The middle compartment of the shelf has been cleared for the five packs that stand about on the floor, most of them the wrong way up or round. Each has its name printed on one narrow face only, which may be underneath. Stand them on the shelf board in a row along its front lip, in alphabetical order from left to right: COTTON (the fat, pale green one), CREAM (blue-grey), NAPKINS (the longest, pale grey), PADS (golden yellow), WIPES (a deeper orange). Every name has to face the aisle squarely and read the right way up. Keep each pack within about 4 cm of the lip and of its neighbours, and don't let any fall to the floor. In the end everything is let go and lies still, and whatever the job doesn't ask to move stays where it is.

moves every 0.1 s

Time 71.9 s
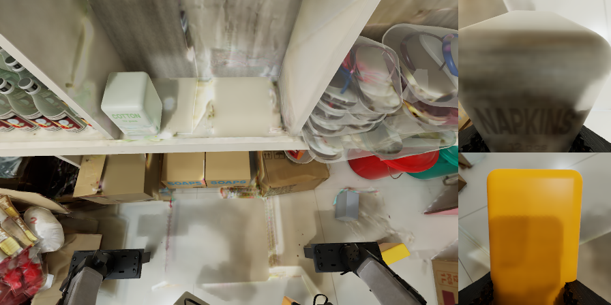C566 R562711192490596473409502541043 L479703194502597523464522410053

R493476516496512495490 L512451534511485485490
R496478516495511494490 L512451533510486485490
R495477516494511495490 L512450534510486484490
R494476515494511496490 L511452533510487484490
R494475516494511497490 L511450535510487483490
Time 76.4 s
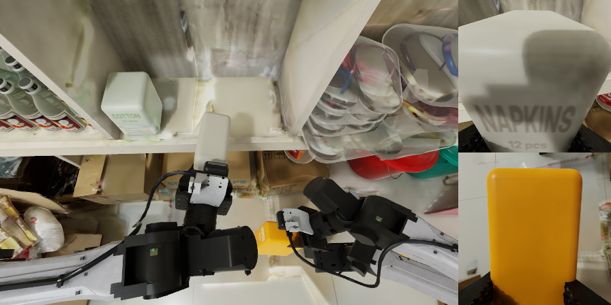C566 R547654253448582476499527596043 L495605291504528596598517491053

L494466515510490484490
L493467513510491484490
L493466513511491484490
L494466514511490485490
L494467513510490486490
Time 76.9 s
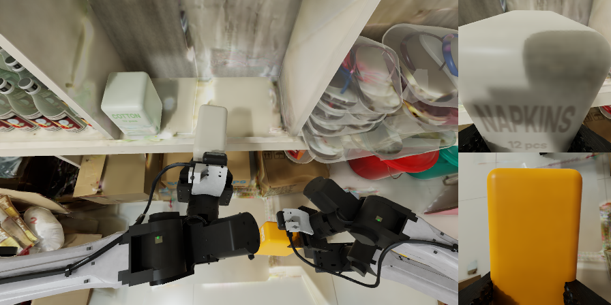C566 R547654253448582476499528596043 L495605295501527596599514496053

L494468510510492487490
L493467506510493487490
L492467504510493487490
L492467504510494487490
L492467504510494487490
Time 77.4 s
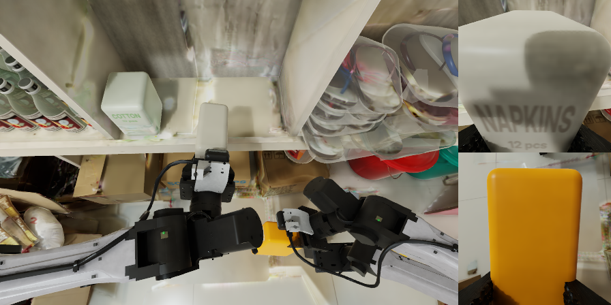C566 R547654253448582476499528596043 L496605296499526596599513497053

L492467504510494487490
L491470503509494488490
L491473502507495490490
L491478501505496492490
L494483501503498494490
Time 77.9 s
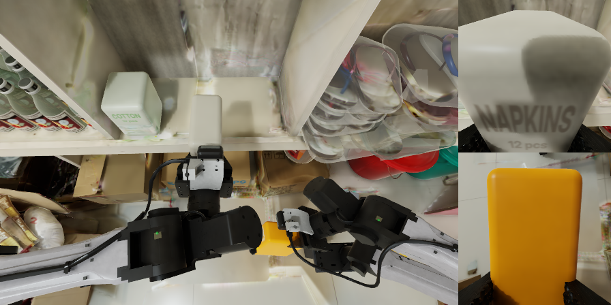C566 R547654253448582476499528596043 L494599297497519598600505502053

L497490500502499496490
L501498500
L503502500
L503504499
L503505499
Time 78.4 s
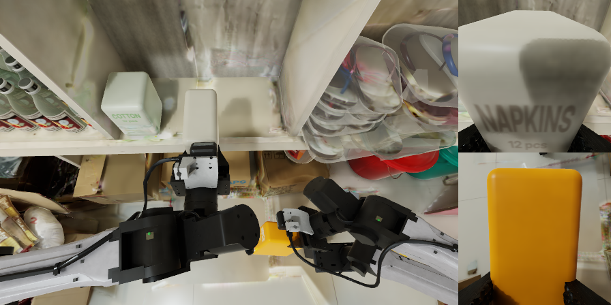C566 R547654253448582476499528596043 L493596297496517598600501504053

L503505500
L503504499
L503504499
L502504500
L502504500
L502504500
L502504500
L502504500
L502504500
L502504499
L505502507499502500490
L508499515500503499490
L506499528501504499490
L503501538502504499490
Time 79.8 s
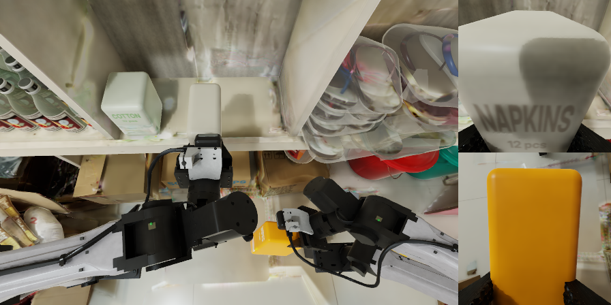C566 R546654253448582476499527596043 L494597303497518598600503502053

L500500543502504499490
L499494544503504496490
L501491540504505495490
L502497539503505495490
L503502540502504495490
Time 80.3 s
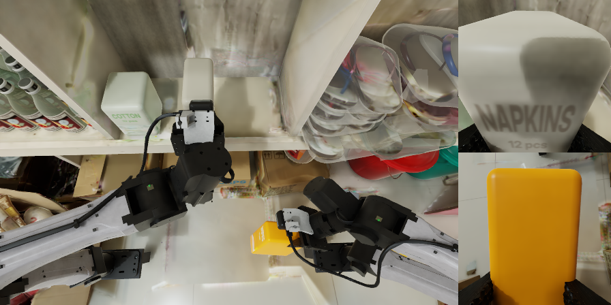C566 R547654253448582477499527596043 L489597320495516599600504505053

L505506536502504496490
L507520528501504496490
L508526519502504495490
L509522511502504494490
L509523507502504495490
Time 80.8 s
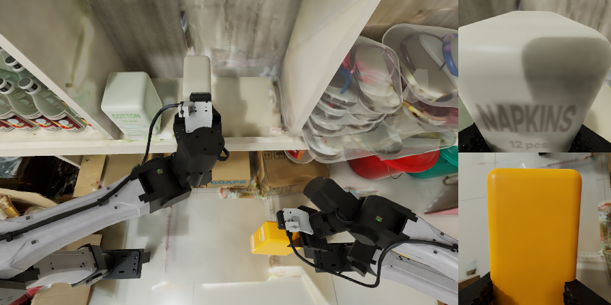C566 R547654253448582477499527596043 L488605329493517598600505506053

L509519505502504494490
L507519503502504494490
L507516503502503495490
L506514503501503495490
L506512503501503496490
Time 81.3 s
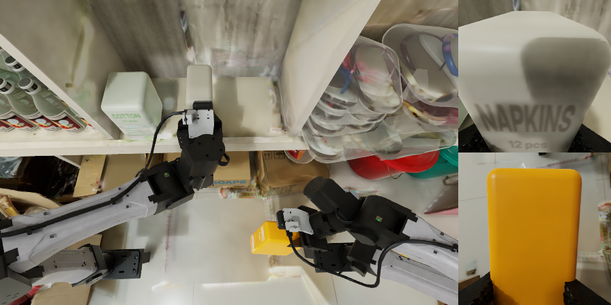C566 R547654253448582477500527596043 L488611329493517598600505506053

L505511502501503496490
L505512502501503496490
L505513502500503497490
L505513503500503497490
L505511503500503497490
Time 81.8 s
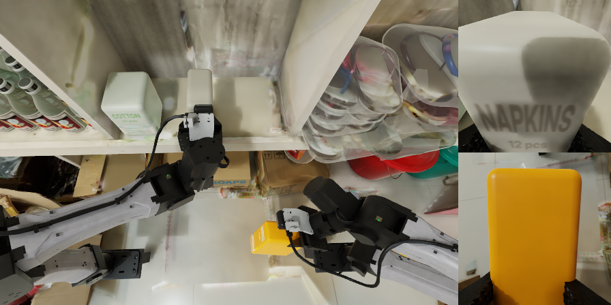C566 R547654253448582477500527596043 L488614329493517598600505506053

L505509503500503497490
L505507502501503496490
L505505502501503496490
L505505502501503496490
L506504502501503496490
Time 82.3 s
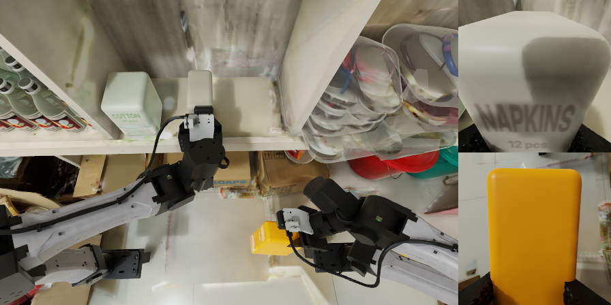C566 R547654253448582477500527596043 L488615329493517598600505506053

L505504502501503496490
L505504502500503497490
L504503502500502498490
L503500501
hold
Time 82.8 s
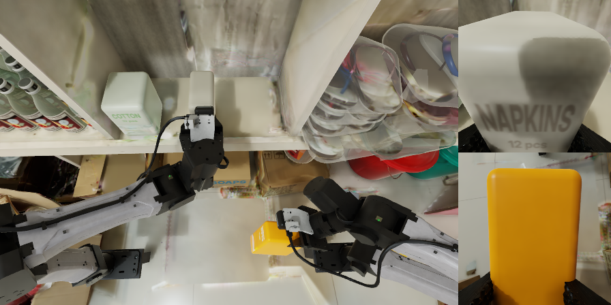C566 R547654253448582477500527596043 L489617330496517598600503504053

hold
hold
hold
L500500500500500500535
L500500500500500500535
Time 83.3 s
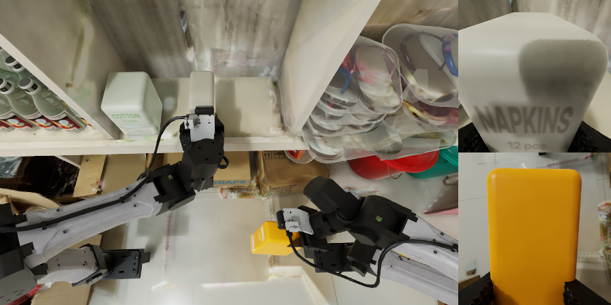C566 R547654253448582477500527596043 L489616330496516599600501503073

L500500500500500500528
L499504499
L498505499498500503500
L498505499498500503500
L498505499498500503500
L499505499498500503500
R500502499500500501490 L497505490498499503500
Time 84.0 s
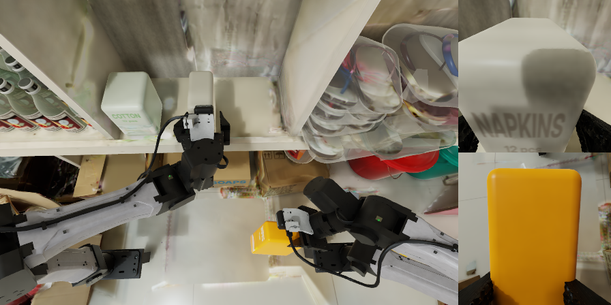C566 R547654253448582477500527596043 L489615330497516599600500503087

R501503499500501502490 L495503481498498503500
R501503499 L494500471499497502500
R501503499 L493497462499497502500
L492492456500497501500
L491492453500496501500
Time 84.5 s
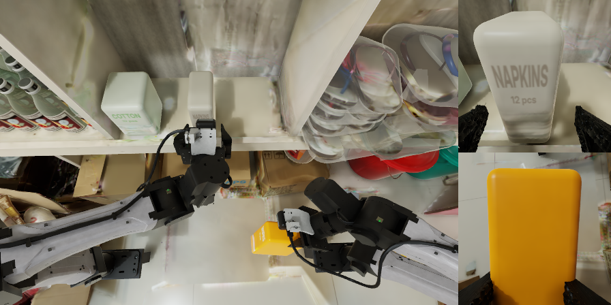C566 R547655253448582477500527596043 L490616319497518598600503502087

L489495464500496501500
L492497465500499501507
L495497462499503500507
L498495456499506500500
L498495466499505499500
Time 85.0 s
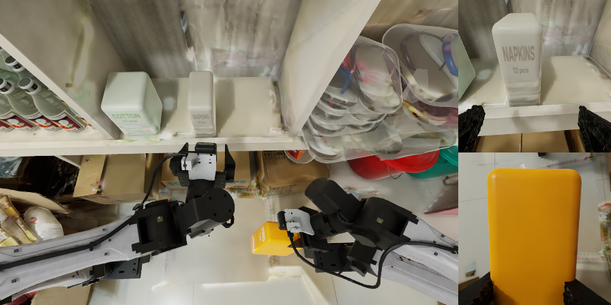C566 R547655253447581477500527596043 L493613304505520598600501495094

L499499469497509499500
L502505469495513499500
L507509465493519499500
L515511462492525497500
L517515465491527497500
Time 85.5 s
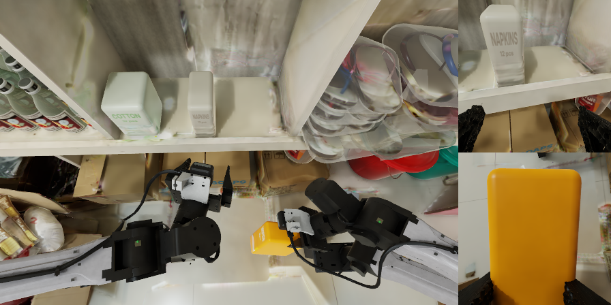C566 R547655253446581477500527596043 L495615292523525594597497476094

L520518466491528497500
L526517467493529496500
L530517468494530495500
L532516469495531494500
L532514469496532492500
